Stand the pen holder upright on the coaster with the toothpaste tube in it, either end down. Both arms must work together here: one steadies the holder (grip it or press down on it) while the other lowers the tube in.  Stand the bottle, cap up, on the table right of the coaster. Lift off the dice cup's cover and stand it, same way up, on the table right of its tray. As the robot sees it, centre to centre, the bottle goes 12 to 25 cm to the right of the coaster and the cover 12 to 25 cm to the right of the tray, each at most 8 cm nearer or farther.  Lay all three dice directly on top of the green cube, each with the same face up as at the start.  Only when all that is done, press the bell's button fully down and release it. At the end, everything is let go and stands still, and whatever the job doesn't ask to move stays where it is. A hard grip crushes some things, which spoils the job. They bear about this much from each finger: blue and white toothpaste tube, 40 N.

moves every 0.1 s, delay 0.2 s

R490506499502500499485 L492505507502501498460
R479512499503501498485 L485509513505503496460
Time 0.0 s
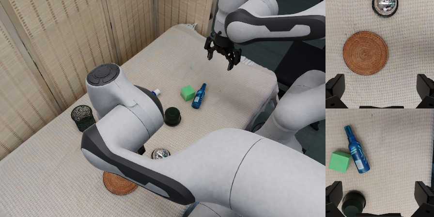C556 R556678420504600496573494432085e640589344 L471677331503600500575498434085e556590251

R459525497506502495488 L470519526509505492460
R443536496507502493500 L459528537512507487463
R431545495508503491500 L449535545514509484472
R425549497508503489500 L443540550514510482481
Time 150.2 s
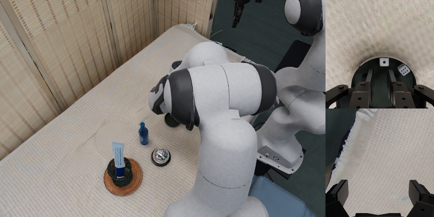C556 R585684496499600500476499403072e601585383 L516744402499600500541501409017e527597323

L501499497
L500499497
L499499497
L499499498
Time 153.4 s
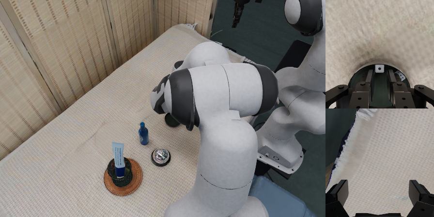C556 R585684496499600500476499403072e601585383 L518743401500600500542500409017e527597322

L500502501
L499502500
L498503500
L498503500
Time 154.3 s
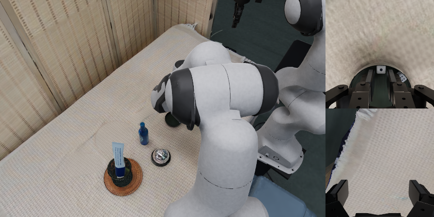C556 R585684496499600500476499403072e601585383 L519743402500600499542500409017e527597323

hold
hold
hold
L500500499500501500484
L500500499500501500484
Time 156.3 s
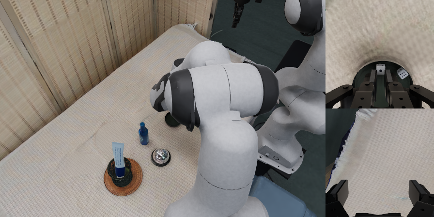C556 R585684496499600500476499403072e601585383 L517740402500600499542499409009e527596321

L514454546
L520462559
L524471566
L525486570
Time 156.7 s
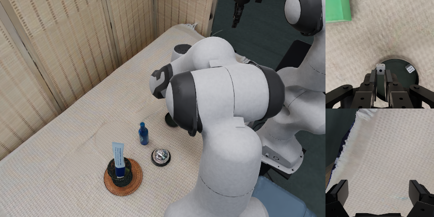C556 R585684496499600500476499403072e601585383 L519727412500600500541500409009e528595319

L523499572
L518514559
L512524546
L507525528
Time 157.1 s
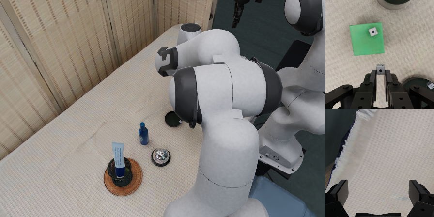C556 R585684496499600500476499403072e601585383 L525722430500600501540501408009e529600326

L504520517
L504508510
L504498506
L504493505
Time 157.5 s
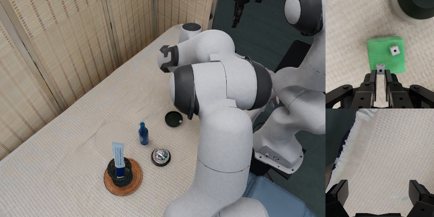C556 R585684496499600500476499403072e601585383 L526729435500600499540499408009e530606333

L504493504
L504494503
L504495502
L504495502
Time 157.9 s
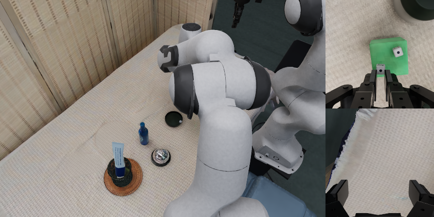C556 R585684496499600500476499403072e601585383 L526729436500600499540499408009e530607334

L504495502
L503496501
L502497500
hold
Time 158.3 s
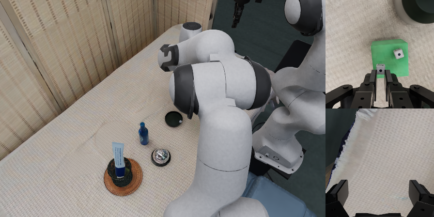C556 R585684496499600500476499403072e601585383 L527728437501600500542499409009e530607334

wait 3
L500504499
L500508499
L500512499
L500515499
L500517500
L500517501
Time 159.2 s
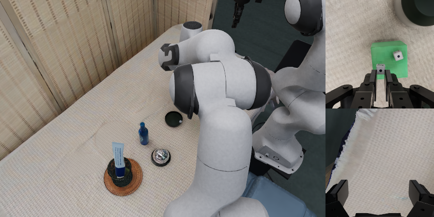C556 R585684496499600500476499403072e601585383 L527728436501600499542499409009e530607334

L500512501
L500508502
L500506503
L500505503
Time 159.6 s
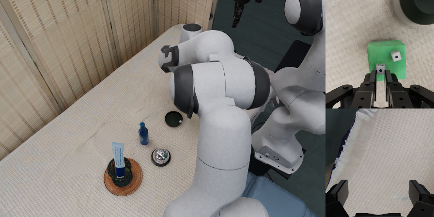C556 R585684496499600500476499403072e601585383 L527730436501600498542498409009e530607334

L500505503
L500505503
L500505503
L500505502
L499505501
L499503500
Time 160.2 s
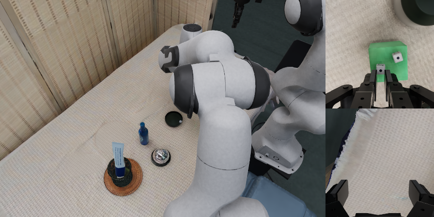C556 R585684496499600500476499403072e601585383 L528731436500600499542499409009e530608335

hold
hold
hold
hold
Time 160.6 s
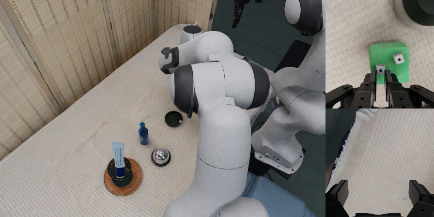C556 R585684496499600500476499403072e601585383 L528732436500600499542499409009e530608335

L499499500500500501514
L499499500500500501514
L500499500500500500514
L500499500500500500505
hold
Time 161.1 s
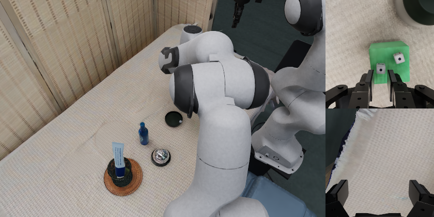C556 R585684496499600500476499403072e601585383 L527732436500600499542500409020e530608335

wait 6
L501492499
L501485498
L498476490500506500500
L495470481500511500500
L488477457499525500500
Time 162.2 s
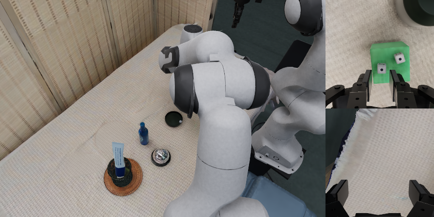C556 R585684496499600500476499403072e601585383 L528730437500600501541501409023e530606333

L482487436498537500500
L477502421497545500500
L476513415498548499500
L478524416499548499500
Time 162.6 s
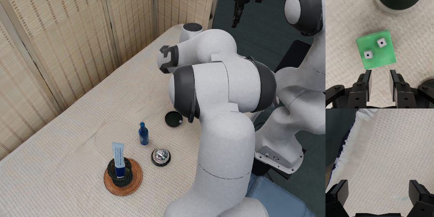C556 R585684496499600500476499403072e601585383 L524725426499600500514500401023e528600326

L480530419500548499500
L487533438501537499500
L492534457501526500500
L498526476501515500500
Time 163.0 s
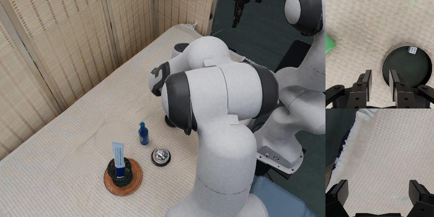C556 R585684496499600500476499403072e601585383 L516734405500600499471499404023e525595319

L501519490501509500500
L502510497500506499500
L501504499500504499500
L500502499500504499500
